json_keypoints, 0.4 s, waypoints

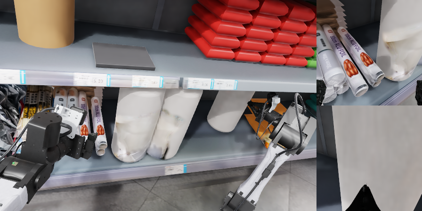R 410 -594 219, 90 43 -7, 43 -90 4, 0. L 256 165 241, 78 -52 -35, -55 -84 3, 93. Camera -248 198 761, 71 -36 -60, -28 -93 23
{"right": {"points": [302.0, -645.1, 227.8, 406.0, -584.9, 219.1, 414.5, -603.0, 219.8]}, "left": {"points": [162.5, 227.1, 282.9, 225.4, 117.3, 242.8, 287.2, 212.2, 239.9]}}

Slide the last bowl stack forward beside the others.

{"right": {"points": [300.6, -674.5, 221.5, 410.7, -627.3, 209.4, 417.1, -646.2, 210.5]}, "left": {"points": [165.9, 230.3, 288.2, 235.0, 124.8, 246.6, 291.5, 223.4, 245.7]}}
